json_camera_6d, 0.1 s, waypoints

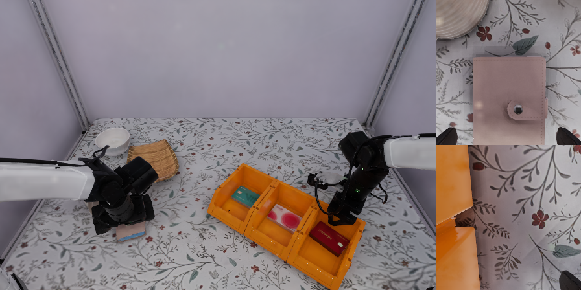R 330 179 752, -13 68 72, 58 -53 61, 86. L -240 199 729, -12 49 86, 94 -21 25, 90. Camera 668, -2 -76 -65
{"right": {"position": [0.330, 0.179, 0.752], "rotation": [-0.802, -0.497, 0.331, 0.583, -0.533, 0.613], "gripper": 0.086}, "left": {"position": [-0.240, 0.199, 0.729], "rotation": [-0.308, -0.844, 0.440, 0.944, -0.213, 0.252], "gripper": 0.090}}

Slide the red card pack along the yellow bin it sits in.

{"right": {"position": [0.333, 0.193, 0.762], "rotation": [-0.791, -0.515, 0.331, 0.596, -0.523, 0.610], "gripper": 0.085}, "left": {"position": [-0.240, 0.199, 0.729], "rotation": [-0.306, -0.841, 0.446, 0.945, -0.213, 0.247], "gripper": 0.090}}
